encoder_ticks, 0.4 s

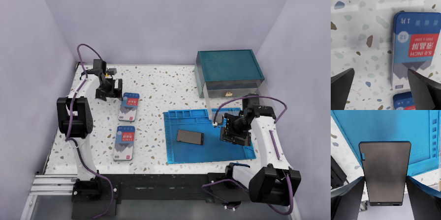R joints -11 64 54 -73 -15 -85, 178 -329 141, 16 22 -96, 96 -28 10, 69. L joints -4 124 101 -47 9 2, 466 244 73, 33 -19 -92, -16 -98 15, 86. Camera -158 30 957, 51 -6 -86, -8 -100 2
1920,2771,2659,1214,1879,1084,69,2000,3458,3199,1518,2154,2068,86

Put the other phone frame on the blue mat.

1971,2854,2482,1387,1873,947,55,2000,3458,3199,1518,2154,2068,86
